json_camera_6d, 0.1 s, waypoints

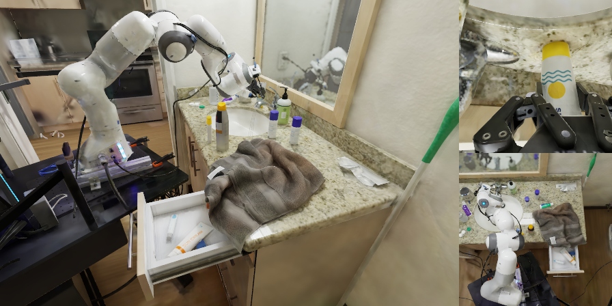R 182 -341 1314, 53 34 77, -67 -39 63, 47. Camera 461, 0 -86 -52
{"arm": {"position": [0.182, -0.341, 1.314], "rotation": [-0.520, 0.854, -0.022, -0.667, -0.390, 0.635], "gripper": 0.047}}

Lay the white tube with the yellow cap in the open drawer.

{"arm": {"position": [0.176, -0.368, 1.291], "rotation": [-0.516, 0.856, -0.023, -0.664, -0.384, 0.641], "gripper": 0.007}}
